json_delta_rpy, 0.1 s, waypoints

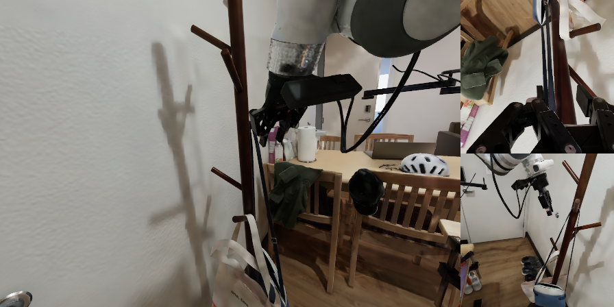R 545 77 398, 39 -32 -86, 53 85 -8, 46. Camera 358 470 477, 63 -74 -24, -78 -62 -9

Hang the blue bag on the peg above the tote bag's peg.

{"arm": {"position": {"x": 25.8, "y": -24.1, "z": -70.0}, "rotation": {"roll": 0.8, "pitch": 0.2, "yaw": 0.5}, "grip": 0.45}}
